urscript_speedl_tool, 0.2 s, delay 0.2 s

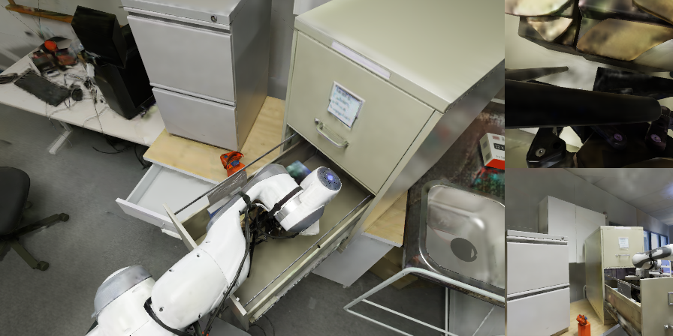R 87 904 400, -26 96 6, 62 12 77, 76. Camera 1105, 0 81 58, 100 1 0

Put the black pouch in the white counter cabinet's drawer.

speedl(in_tool([-0.001, -0.006, -0.002, 0.00, -0.02, 0.01]), a=5)
rq_move(140)
